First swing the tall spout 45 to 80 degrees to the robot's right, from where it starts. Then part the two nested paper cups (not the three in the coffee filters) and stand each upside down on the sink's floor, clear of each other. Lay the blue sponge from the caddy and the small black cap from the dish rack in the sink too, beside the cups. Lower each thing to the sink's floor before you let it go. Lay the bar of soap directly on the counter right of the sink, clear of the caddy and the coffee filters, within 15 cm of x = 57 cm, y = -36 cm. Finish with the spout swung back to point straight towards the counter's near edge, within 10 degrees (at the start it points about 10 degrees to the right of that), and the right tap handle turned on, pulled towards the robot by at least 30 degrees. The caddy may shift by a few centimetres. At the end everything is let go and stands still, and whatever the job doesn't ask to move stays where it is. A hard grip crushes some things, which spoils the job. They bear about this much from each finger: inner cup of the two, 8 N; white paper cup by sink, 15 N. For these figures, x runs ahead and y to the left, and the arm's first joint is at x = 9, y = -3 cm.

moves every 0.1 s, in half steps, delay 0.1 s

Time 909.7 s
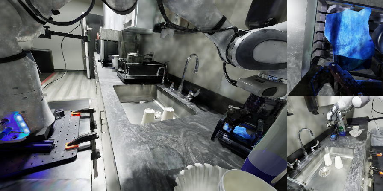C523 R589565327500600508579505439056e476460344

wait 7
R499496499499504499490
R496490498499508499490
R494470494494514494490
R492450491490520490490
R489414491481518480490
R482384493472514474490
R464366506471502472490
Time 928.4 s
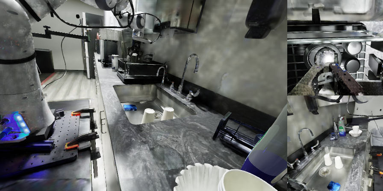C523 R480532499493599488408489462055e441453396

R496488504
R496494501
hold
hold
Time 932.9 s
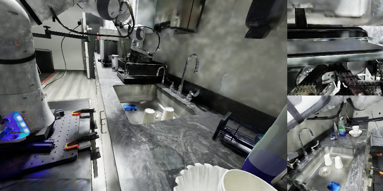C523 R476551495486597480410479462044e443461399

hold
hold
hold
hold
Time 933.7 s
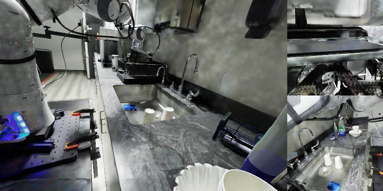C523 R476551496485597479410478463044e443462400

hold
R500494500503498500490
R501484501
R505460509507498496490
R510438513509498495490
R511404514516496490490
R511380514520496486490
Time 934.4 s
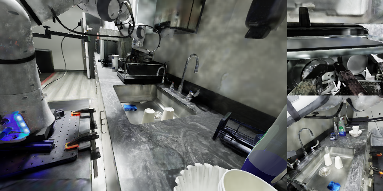C523 R477547497486597482409480462044e443460399

R508366503524496482490
R507364487527496479490
R507388449527500482490
R509414414524504485490
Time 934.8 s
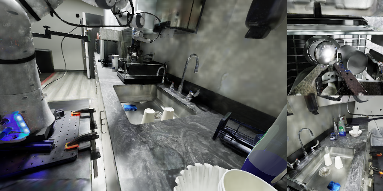C523 R480528502494600493409492460044e440450394

R511452384517506492490
R512482367513506496490
R509502364510506499490
R507518369508506500490
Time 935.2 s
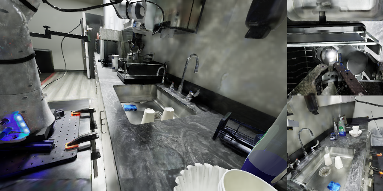C523 R483518491497600502407498464044e438434380

R506526373507506499490
R504528383504506499490
R504540391503508500490
R505550398500508500490
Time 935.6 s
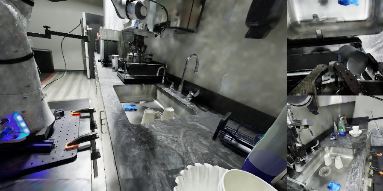C523 R486522476494600504405496469044e435427370

R508558404500508500490
R511564410497510500490
R512566414496510501490
R512568417496510501490
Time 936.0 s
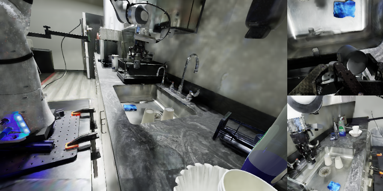C523 R489531463492600501404492475044e434425366

R507548438499508501490
R507550441499508501490
R510554441499508501490
R513564435496510501490
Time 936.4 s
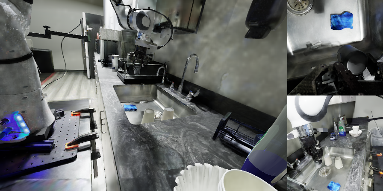C523 R491539454489599498403489480044e436425365

R510554449499508501490
R511558448499508501490
R511562445499510501490
R514570437496512501490
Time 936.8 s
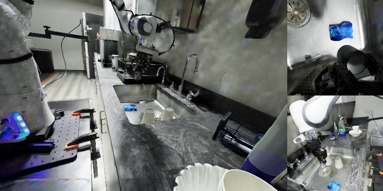C523 R493547446486599495402485486044e438426365

R510556449497510500490
R511558448497510500490
R513560447496512501490
R514568437496512501490
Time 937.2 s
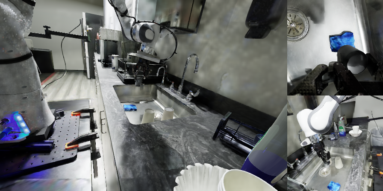C523 R495557437482598492402481492044e442428365

R511554451497510500490
R511560451497510500490
R511566451496510498490
R513574447494510500490
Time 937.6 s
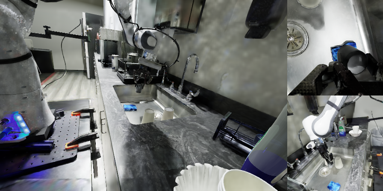C523 R497565431479597490402479497044e446431366

R510586452496510498490
R509596461496508498490
R508598468497506497490
R505600479
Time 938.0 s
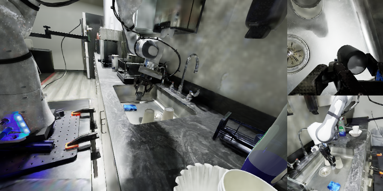C523 R499576424476596488403476502044e451435367

R506600489
R506594497
R507572502500500494490
R507562502500500494490
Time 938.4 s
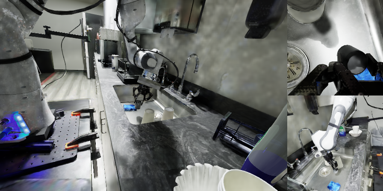C523 R499591422475596488403475504044e456442370

R508552503502500493490
R508546503502500493490
R506540503502500493490
R504534502500498494490e505518514
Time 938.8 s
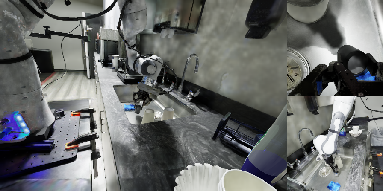C523 R499599422475596488403475504044e460448372

R504528502500498494490e503514514
R504520504502498493490
R503516506502498493490
R501516504503498494490
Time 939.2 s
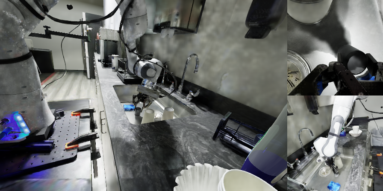C523 R499603422475596487403476504044e461451374

R500518503
R500520503
R500516503
R500510503
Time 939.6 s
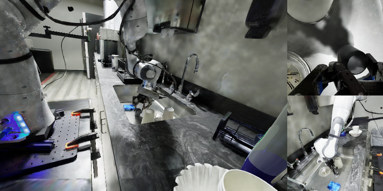C523 R500605422476596487403476504044e462452374

R500508503
R500508503
R500508503
R500508503
R499508501
R496508498
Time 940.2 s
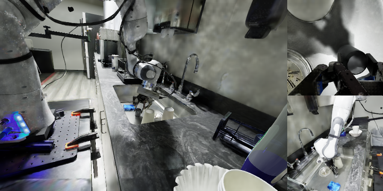C523 R500605423476596488403477504044e462452375

R494508497
R494508497
R494508497
R494508497500500497528
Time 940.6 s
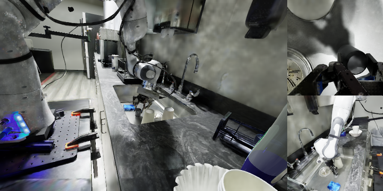C523 R500605423477597488403477504044e462452375

R496506496500500497528
R497506497500500497528
R497502497499500499521
R501480499497500500513
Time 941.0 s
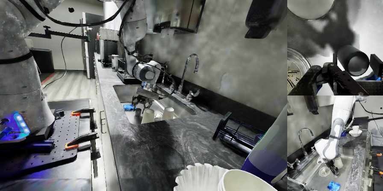C523 R500607423478597489402478503063e462453375

R504460499
R506422500
R504388499
R497348494
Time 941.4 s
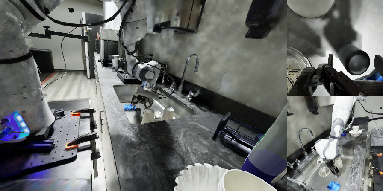C523 R501605424479597489402479503072e461452375

R486318488
R479350484
R474348481497504506500
R472348477498506507500
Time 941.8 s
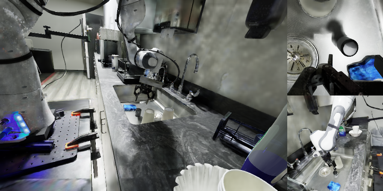C523 R503587425481598488402481502072e455441371

R482352467500512506500
R494354456501518501500
R513380438501530499496
R524406424502538496500
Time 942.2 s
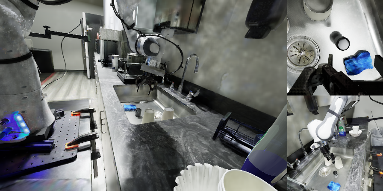C523 R505570423482598490402483506072e448432366

R517436431500534497500
R521450430502536496500
R528458431504540493500
R527462444504536493500
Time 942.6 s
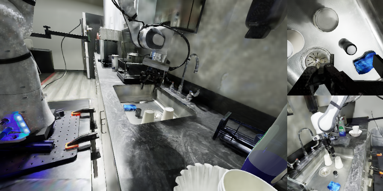C523 R513562413485599493404487524068e444427359

R533460439504538490500
R538456436506542489500
R531458446506538492500
R534458440507540490500
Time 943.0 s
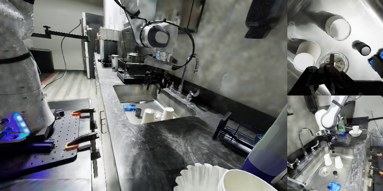C523 R520560405490599496408492539068e443425356

R538456439506542489500
R531460446504536490500
R535460441506538489500
R538460439506540489500
